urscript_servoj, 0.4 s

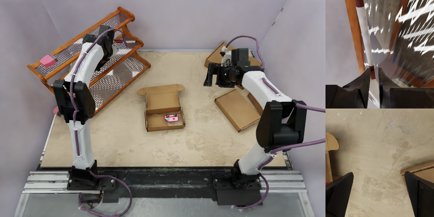R joints 2 99 76 -29 -15 6, 427 -239 129, 57 29 -77, 11 -96 -28, 87. L joints -8 128 124 -66 -37 33, 488 359 176, 36 55 -75, -42 -62 -66, 13. Camera -114 13 861, 48 -1 -88, 0 -100 1
servoj([0.0366, 1.7366, 1.3211, -0.5023, -0.2701, 0.1102]) # right
rq_move(2) # right
servoj([-0.1356, 2.2299, 2.1669, -1.1434, -0.6413, 0.5729]) # left
rq_move(219) # left

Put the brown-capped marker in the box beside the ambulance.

servoj([-0.1272, 2.2609, 2.2061, -1.1216, -0.6362, 0.5939]) # left
rq_move(218) # left
